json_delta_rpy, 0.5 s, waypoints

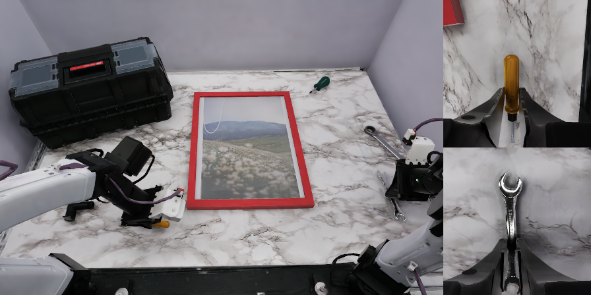R 231 -466 26, 56 5 -83, -3 -100 -7, 10. L 161 164 43, -9 -47 -88, -99 16 1, 17. Camera -115 0 707, 60 -1 -80, -3 -100 -1

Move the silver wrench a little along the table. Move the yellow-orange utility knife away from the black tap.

{"right": {"position": {"x": 4.9, "y": -13.7, "z": -5.8}, "rotation": {"roll": -3.1, "pitch": -1.3, "yaw": -1.8}, "grip": 0.00}, "left": {"position": {"x": 2.0, "y": 5.6, "z": -16.0}, "rotation": {"roll": 1.6, "pitch": -0.9, "yaw": 0.5}, "grip": 0.00}}
